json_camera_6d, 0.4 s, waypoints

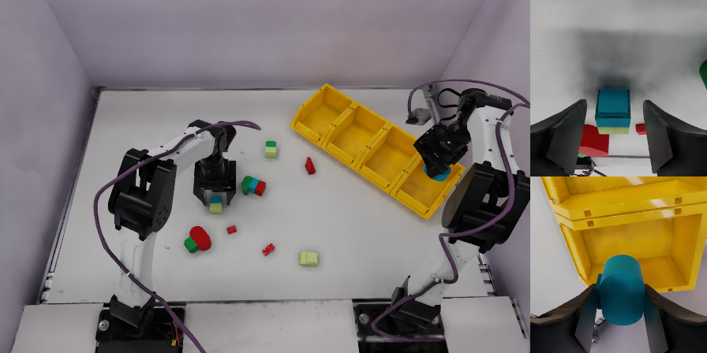R 444 -24 969, -15 33 93, 75 -58 33, 42. L -136 64 1041, -2 53 85, 100 -2 4, 59. Camera 952, 1 -51 -86
{"right": {"position": [0.444, -0.024, 0.969], "rotation": [-0.649, -0.743, 0.163, 0.746, -0.580, 0.328], "gripper": 0.042}, "left": {"position": [-0.136, 0.064, 1.041], "rotation": [-0.035, -0.850, 0.525, 0.999, -0.019, 0.036], "gripper": 0.059}}

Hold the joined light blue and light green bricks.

{"right": {"position": [0.447, -0.022, 0.966], "rotation": [-0.639, -0.752, 0.162, 0.754, -0.570, 0.328], "gripper": 0.000}, "left": {"position": [-0.135, 0.062, 1.041], "rotation": [-0.035, -0.853, 0.521, 0.999, -0.021, 0.033], "gripper": 0.058}}
